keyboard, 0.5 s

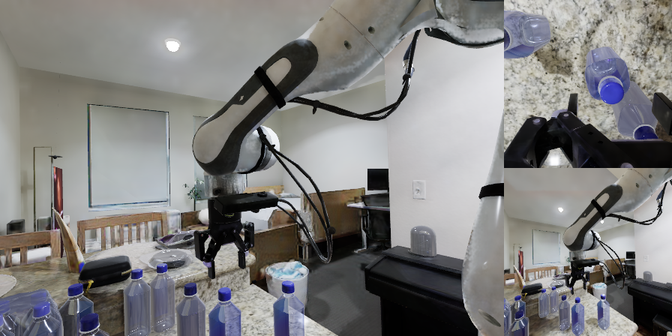R -60 223 556, 3 100 1, -82 3 -58, 74. Camera 448, 0 -1 100, 100 2 0

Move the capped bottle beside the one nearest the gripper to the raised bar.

-
